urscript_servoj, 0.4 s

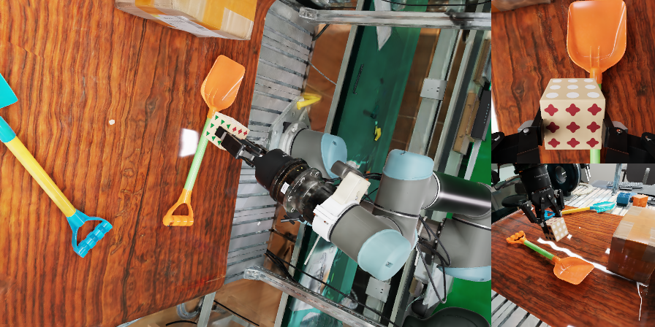R joints -4 -95 109 -102 -108 96, 426 -24 123, -5 -30 -95, -99 15 0, 56. Camera 1072 -87 652, -80 13 -59, -60 -19 77
servoj([-0.0766, -1.6572, 1.9048, -1.7753, -1.8863, 1.6775])
rq_move(92)

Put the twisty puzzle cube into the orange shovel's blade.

servoj([-0.2061, -1.7754, 2.0953, -1.9091, -1.9927, 1.4998])
rq_move(209)
